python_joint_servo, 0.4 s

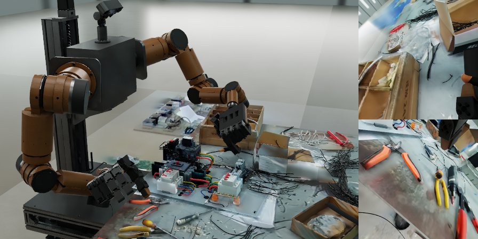R joints 85 -97 55 70 -105 -126 -44, 338 -553 111, 79 -1 -61, 0 100 -2, 150, tips -94 -46 167, -184 -207 115, -160 -231 111, -37 -90 44, -19 -109 35. L joints -120 -86 -93 73 -66 -62 -80, 535 85 64, 30 32 -90, 71 -71 -2, 0, tips -103 83 140, -97 113 140, -45 73 86, -37 91 43, -19 109 35. Camera 902 -1674 849, -32 88 -34, 94 35 0
right.servo_j([1.483, -1.693, 0.960, 1.230, -1.840, -2.202, -0.776])
right.gripper.move(0.150)
right.move_thumb(-0.094, -0.046, 0.167)
right.move_index(-0.184, -0.207, 0.115)
right.move_middle(-0.160, -0.231, 0.111)
right.move_ring(-0.037, -0.090, 0.044)
right.move_little(-0.019, -0.109, 0.035)
left.servo_j([-2.101, -1.497, -1.629, 1.265, -1.159, -1.081, -1.398])
left.gripper.move(0.000)
left.move_thumb(-0.103, 0.083, 0.140)
left.move_index(-0.097, 0.113, 0.140)
left.move_middle(-0.045, 0.073, 0.086)
left.move_ring(-0.037, 0.091, 0.043)
left.move_little(-0.019, 0.109, 0.035)

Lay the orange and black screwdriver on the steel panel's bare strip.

right.move_index(-0.184, -0.207, 0.116)
right.move_middle(-0.160, -0.231, 0.112)
right.move_little(-0.019, -0.109, 0.034)
left.servo_j([-2.006, -1.691, -1.637, 1.475, -0.648, -0.852, -1.902])
left.move_middle(-0.045, 0.073, 0.085)
left.move_little(-0.018, 0.109, 0.035)
